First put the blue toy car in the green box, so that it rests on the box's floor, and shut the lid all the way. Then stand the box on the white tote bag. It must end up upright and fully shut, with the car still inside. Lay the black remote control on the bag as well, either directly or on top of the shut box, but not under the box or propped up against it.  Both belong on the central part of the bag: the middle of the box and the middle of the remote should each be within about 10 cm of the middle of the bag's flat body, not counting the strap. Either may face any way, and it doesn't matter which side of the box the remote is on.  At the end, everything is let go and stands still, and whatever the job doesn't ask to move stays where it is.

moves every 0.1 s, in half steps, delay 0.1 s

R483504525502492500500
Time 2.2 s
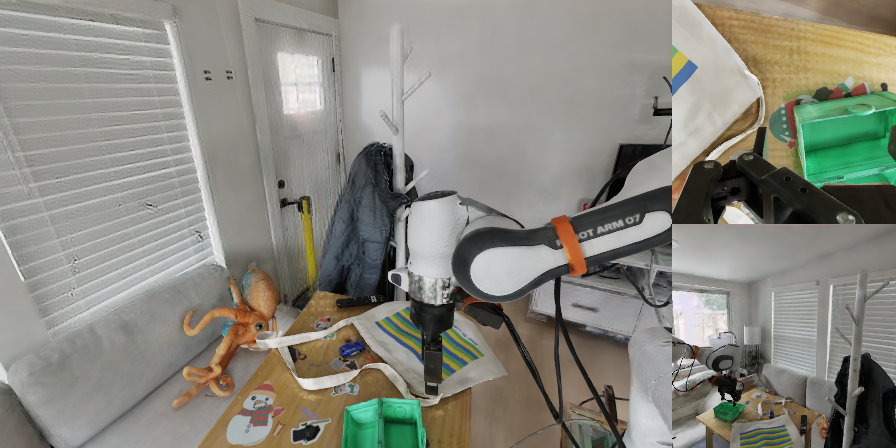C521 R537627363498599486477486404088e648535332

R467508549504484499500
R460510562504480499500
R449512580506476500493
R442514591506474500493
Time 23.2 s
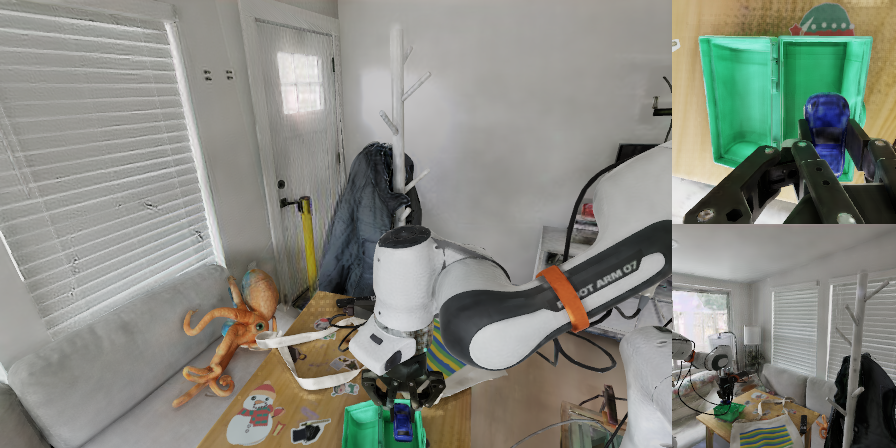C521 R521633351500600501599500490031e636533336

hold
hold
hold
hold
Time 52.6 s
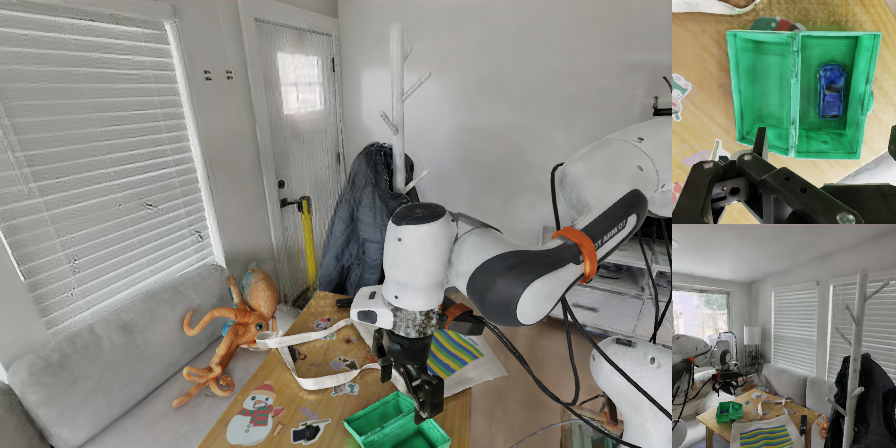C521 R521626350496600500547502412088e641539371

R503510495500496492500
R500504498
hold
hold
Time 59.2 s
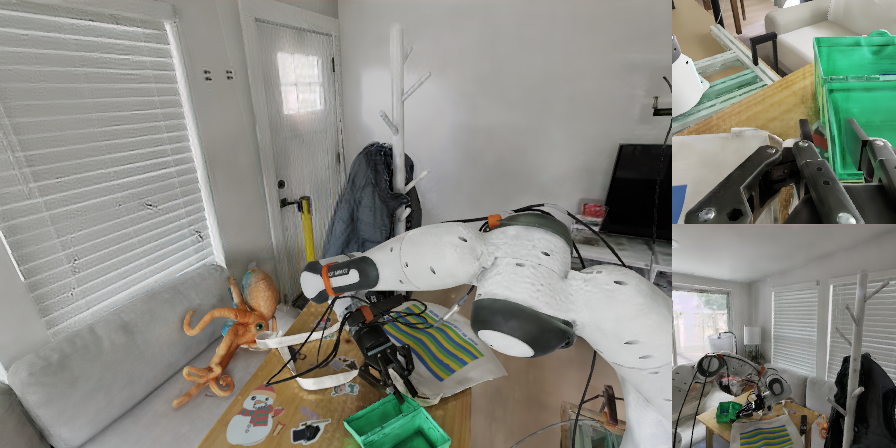C521 R530647371544537418411503454030e565567353

R494500499496502507470
R494500499496502507474
R494500499497502505483
R496502499497502505492
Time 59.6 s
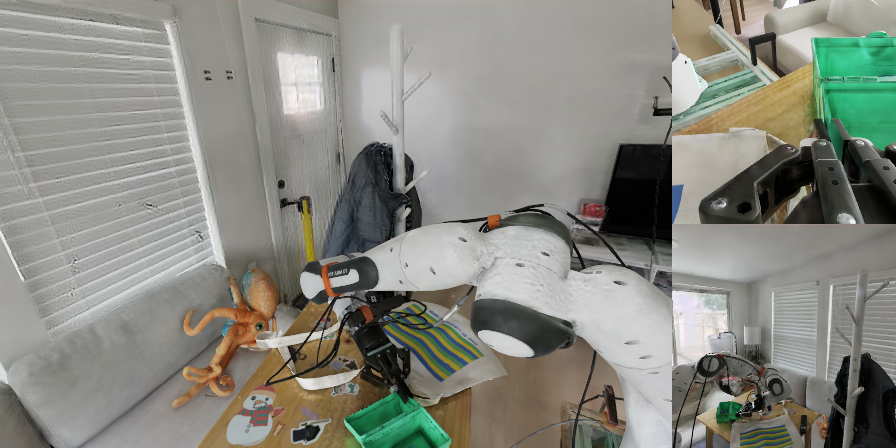C521 R529647370544537418411502454007e565567353

R498502500499502504494
R500502502500502502494
R500502500500502502494
hold
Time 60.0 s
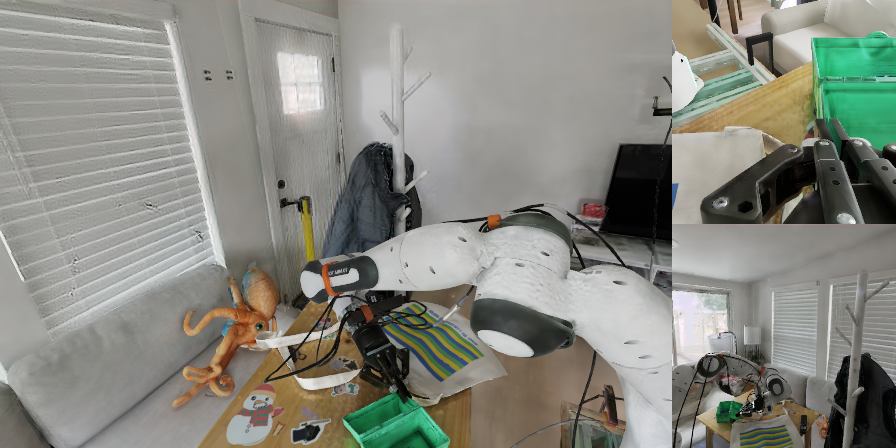C521 R529647370543537418411500454006e565567353

hold
hold
hold
R500496502511500505494
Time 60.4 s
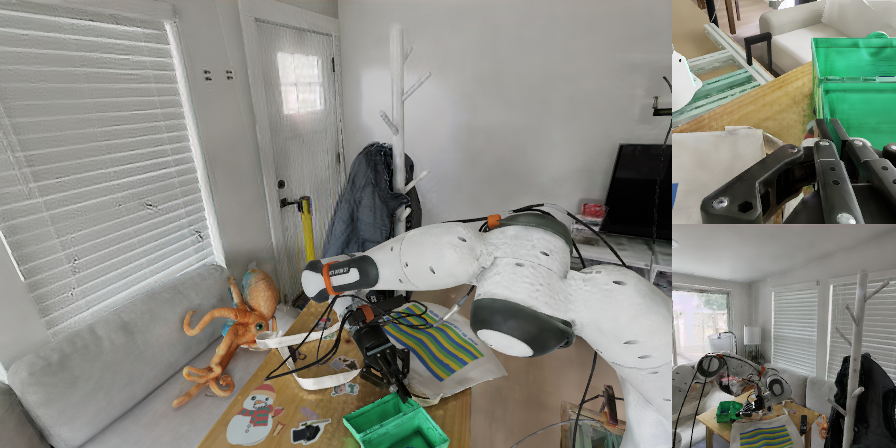C521 R529647370542537417411500455006e565567353

R499492504522500510494
R497486503531500516494
R498482500538498520494
R503480497542498521494
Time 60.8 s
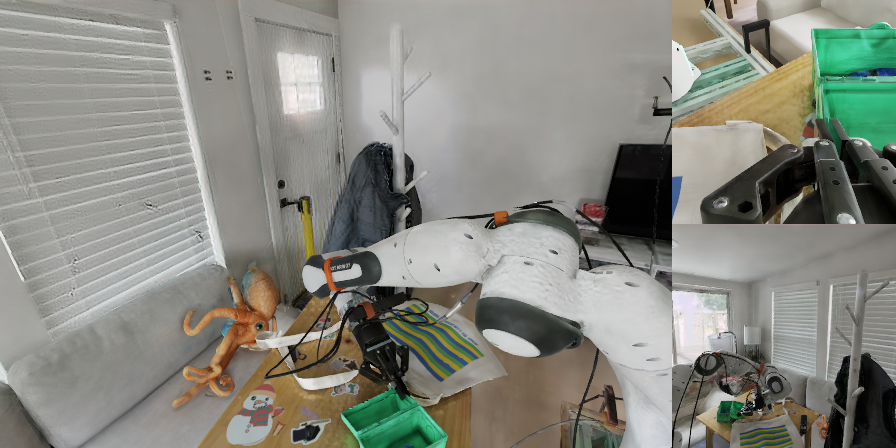C521 R527647372539545420410499456006e567564350

R508478494543498519494
R512478493541500517494
R515480491539500516494e614404473
R517484492528502511494e594426489
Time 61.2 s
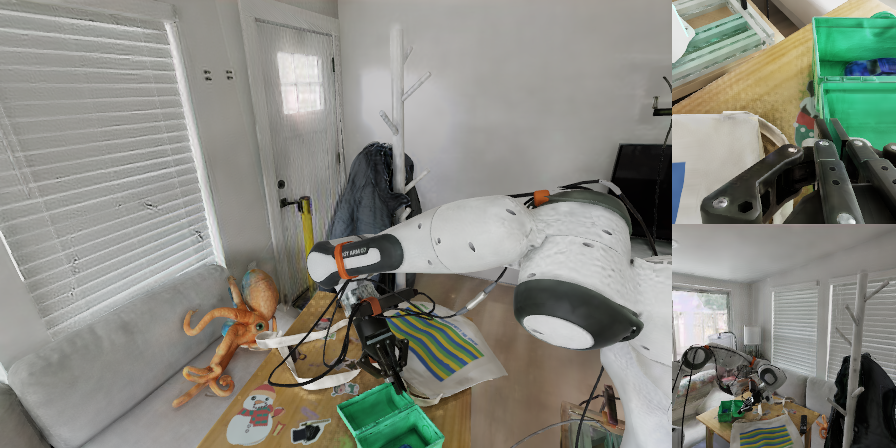C521 R526644373534564431411499454006e575554342

R517488490517502506494
R519492490508502502494
R516496494507500498494
R515498498507498498494
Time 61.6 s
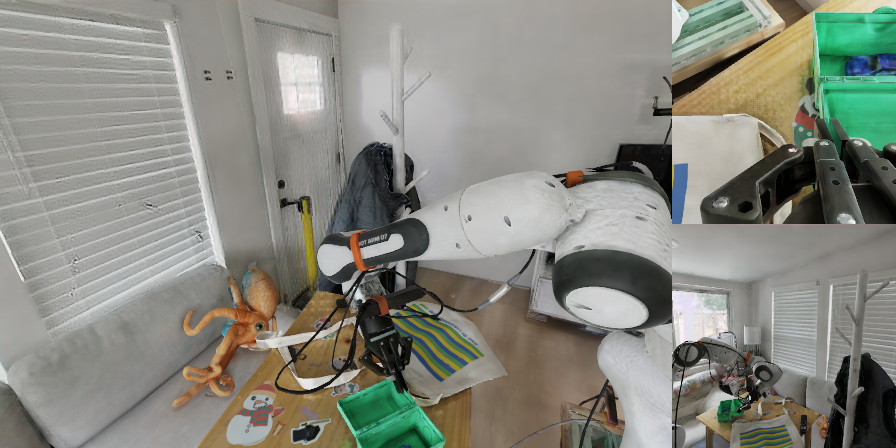C521 R527643372530571436411498455006e584547341

R509496496505498497494
R503494495
R500494498
hold
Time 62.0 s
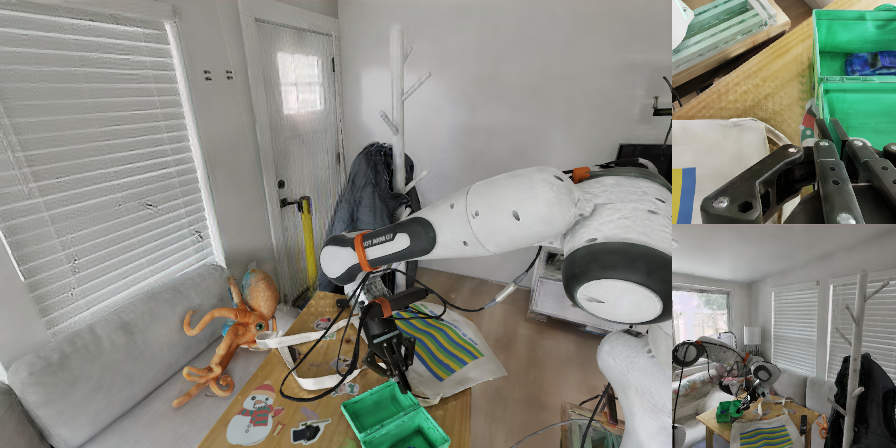C521 R528643372531572438411500455006e586546341

hold
hold
hold
hold
R498496500515500508494
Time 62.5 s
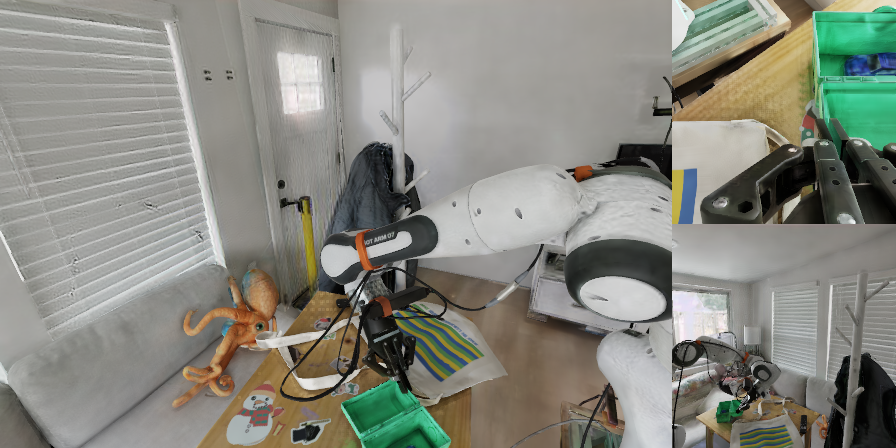C521 R528642372531572438411500455006e587545341

R498488500530500514494
R502478492540500520494
R506472485543500525494
R512472476540502529494
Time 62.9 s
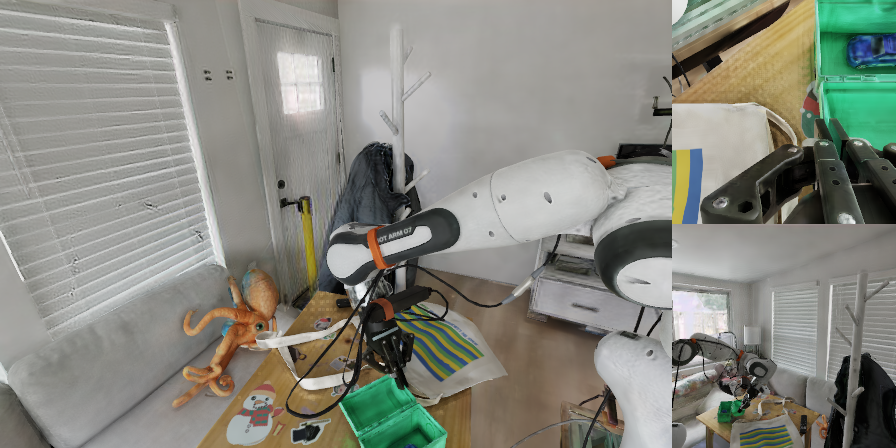C521 R527642374528583452412504454006e596541342

R516476471536502530494
R517476467533502533494
R517474465532502535494
R518476469535502534494
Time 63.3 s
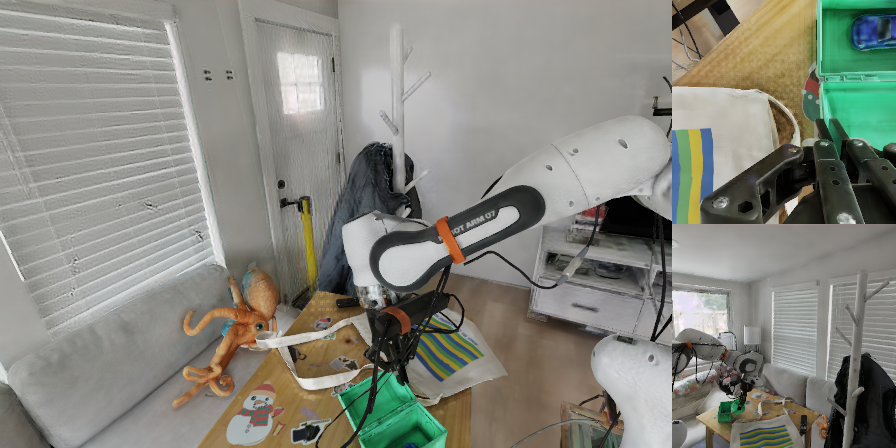C521 R527638373518595476411505454006e623535355

R519482474538502530494
R521490481541502527494
R522496485541502525494
R522502487544500523494
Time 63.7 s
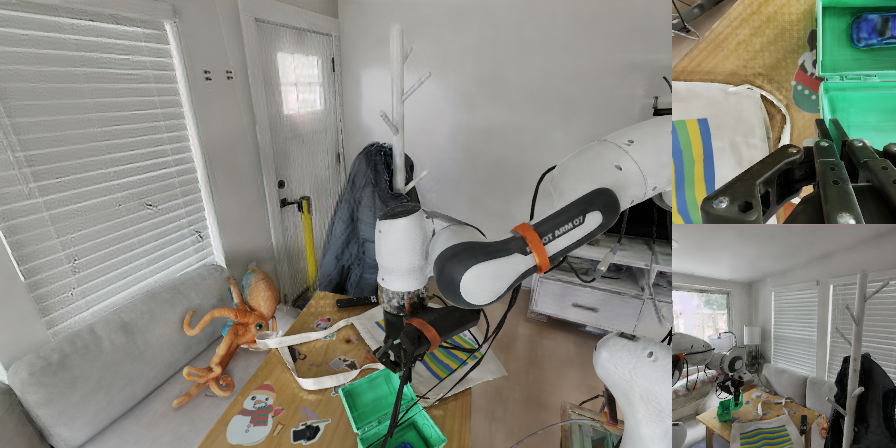C521 R527633370501600498411500455006e642537363

R523506489544500521494
R525508490545500519494
R525510490545502519494
R527514492545502519494
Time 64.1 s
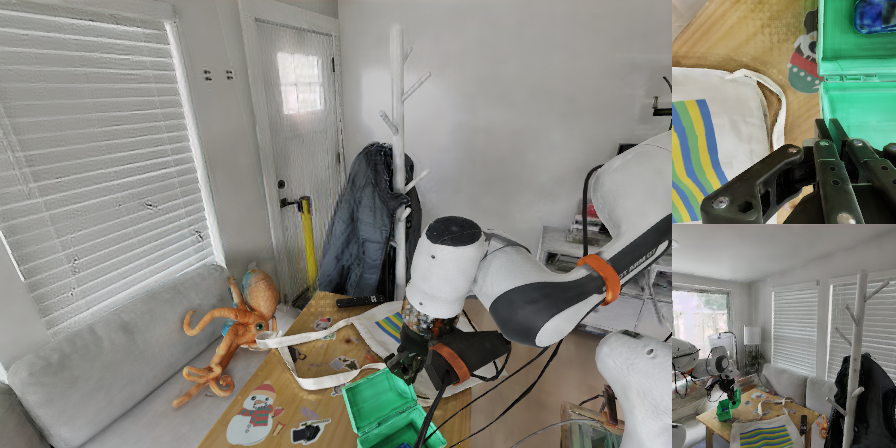C521 R528630367487597522411498455006e653539361

R527516492545502518494
R526518494545502518494
R526518494545502518494e521498450
R526520496548502516494e513496448
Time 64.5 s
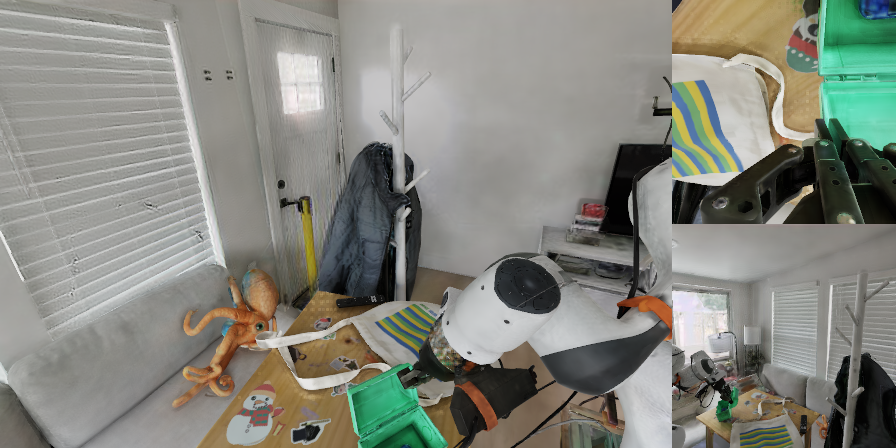C521 R529628364474585545411497455006e659540356

R526522496548502516494
R523524498548502516494
R523524500548504514494
R524524504548506514494
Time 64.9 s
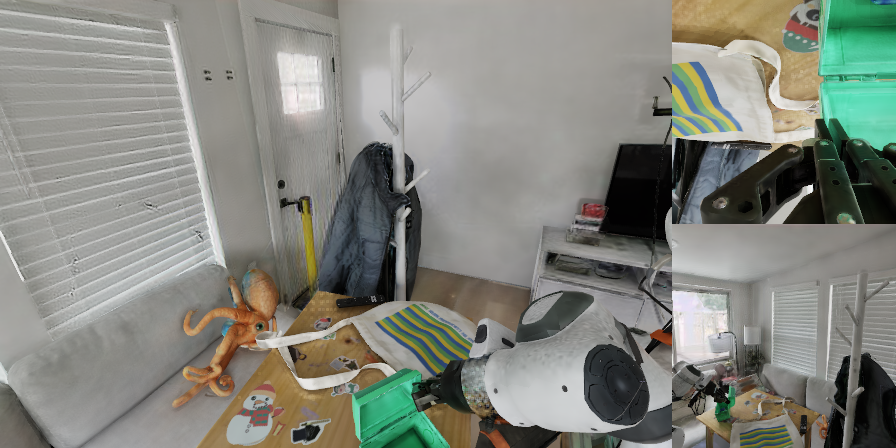C521 R531628361462567564412495453006e662539350

R522524503550506513494
R517526504550506513494
R514528503550508513494
R508528508538508505494
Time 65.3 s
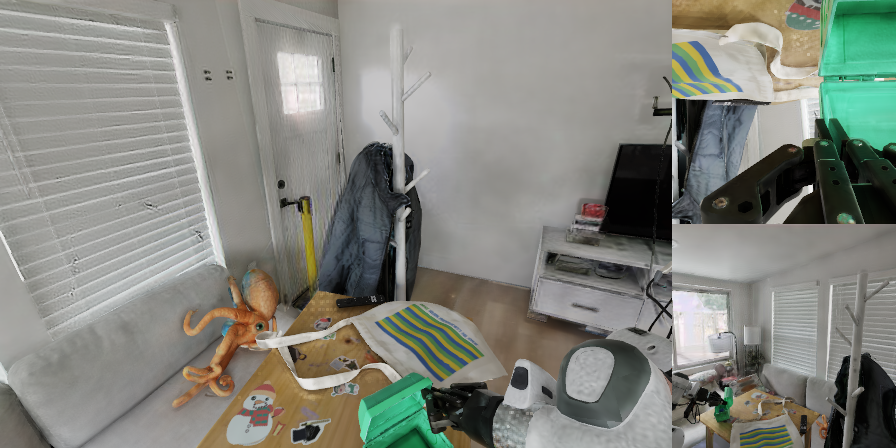C521 R533628358455545577412494452006e660538344

R506530508536508505494
R504528507538508505494
R504526507534508502494
R505530505536508503494
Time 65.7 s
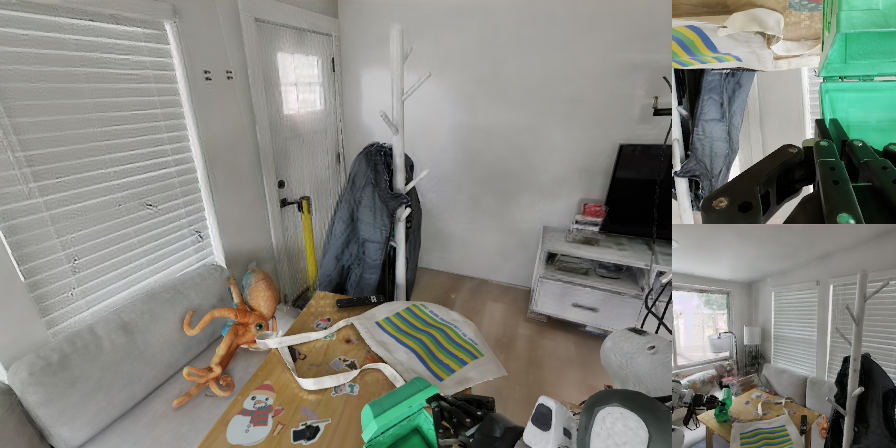C521 R535628357452526584412494452006e651535339

R505530503538508505494
R501528504531508502494
R497528505522508495494
R494524509513510491494
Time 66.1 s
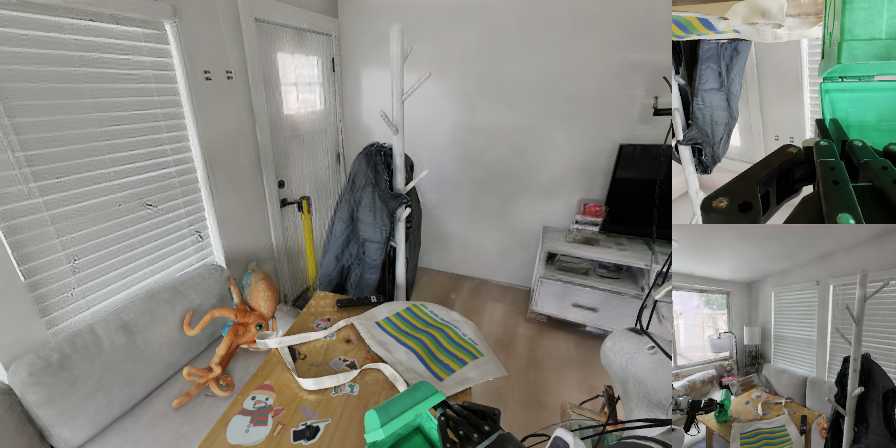C521 R536629356451510586413494451006e641533334

R495518511509510490494
R497514512507510489494
R499514514506508491494
R501514513504508491494
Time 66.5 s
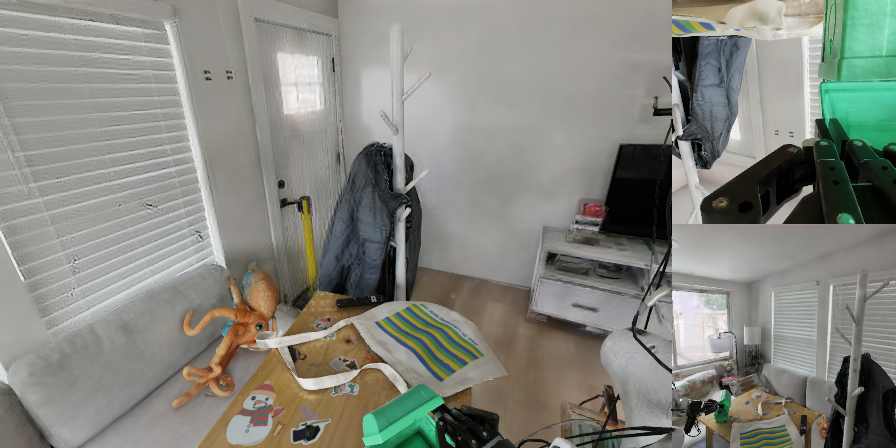C521 R535630356452508587412495452006e636533333

R501514511504506491494
R500510506502504492494
R501506502501502494494
hold
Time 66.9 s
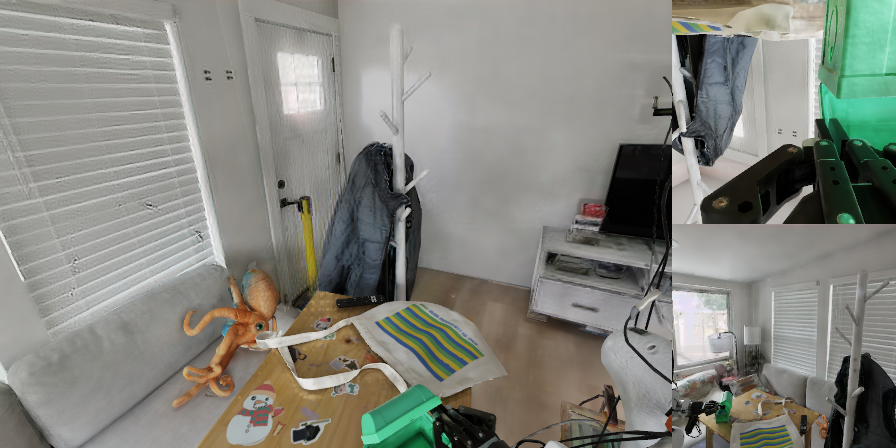C521 R535632357454508589411498454006e632533332

hold
R504500501
R504502501
R504502501
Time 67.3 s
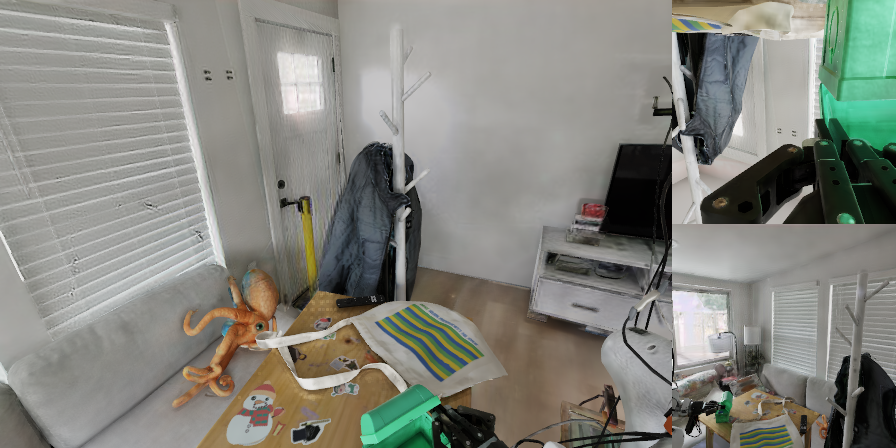C521 R535632357455508589411499455006e631533332

R504502501498500500519
R504502499498500500519
R504502499498500500518
R505502497498500500509
